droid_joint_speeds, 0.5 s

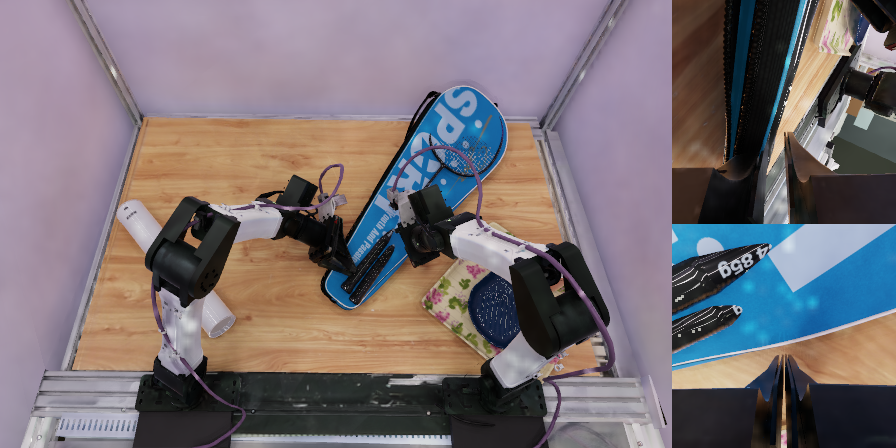R joints 25 93 51 -21 -3 -4, 302 -163 37, 38 22 -90, 49 -87 -1, 0. L joints -30 115 65 -11 53 -32, 265 -17 61, -14 -84 -53, -13 -51 85, 10. Camera -162 14 982, 50 0 -86, 1 -100 1

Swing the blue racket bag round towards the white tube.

[-0.06, 0.09, 0.12, -0.10, 0.00, 0.00, 1.00, -0.08, -0.25, -0.60, 0.70, -0.14, -0.48, 1.00]
